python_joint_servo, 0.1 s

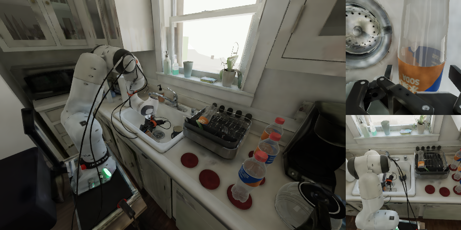R joints 5 29 12 -138 10 154 -81, 393 160 -150, -25 12 -96, -97 1 25, 84. Camera 0 -594 563, 58 61 -54, 73 -69 0
arm.servo_j([0.095, 0.503, 0.205, -2.406, 0.179, 2.684, -1.417])
arm.gripper.move(0.084)

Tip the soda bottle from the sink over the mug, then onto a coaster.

arm.servo_j([0.099, 0.549, 0.204, -2.399, 0.178, 2.720, -1.417])
